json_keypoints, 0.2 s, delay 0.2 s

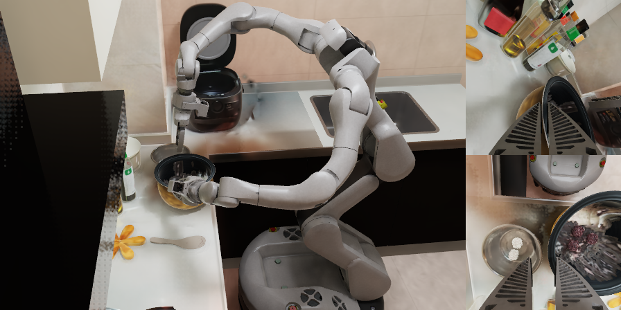R 569 -137 171, 16 0 -99, -7 100 -1, 43. L 589 96 135, 41 -76 -49, -25 -62 74, 10. Camera 533 1569 1281, -9 -82 -56, -99 11 0
{"right": {"points": [550.1, -137.6, 289.1, 571.4, -168.6, 170.9, 567.1, -105.8, 170.4]}, "left": {"points": [539.0, 187.8, 193.9, 584.9, 86.8, 145.7, 592.5, 105.4, 123.4]}}

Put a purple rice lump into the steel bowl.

{"right": {"points": [527.4, -48.5, 253.1, 560.7, -72.2, 136.0, 548.0, -10.4, 136.9]}, "left": {"points": [539.1, 187.9, 194.0, 585.6, 88.6, 143.8, 591.9, 103.9, 125.3]}}
